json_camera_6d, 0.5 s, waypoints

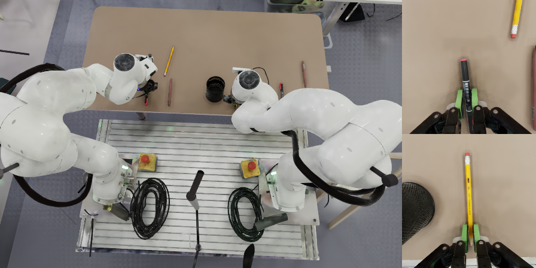R 163 -145 1207, 1 11 99, 100 4 -1, 7. L -255 -206 1226, 1 11 99, 100 4 -2, 10. Camera 1116, 0 -31 -95
{"right": {"position": [0.163, -0.145, 1.207], "rotation": [0.040, -0.994, 0.106, 0.999, 0.040, -0.010], "gripper": 0.007}, "left": {"position": [-0.255, -0.206, 1.226], "rotation": [0.038, -0.993, 0.114, 0.999, 0.036, -0.017], "gripper": 0.010}}

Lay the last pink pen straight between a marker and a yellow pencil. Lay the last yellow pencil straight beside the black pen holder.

{"right": {"position": [0.163, -0.145, 1.207], "rotation": [0.043, -0.994, 0.105, 0.999, 0.042, -0.012], "gripper": 0.027}, "left": {"position": [-0.254, -0.206, 1.229], "rotation": [0.040, -0.993, 0.112, 0.999, 0.039, -0.010], "gripper": 0.027}}
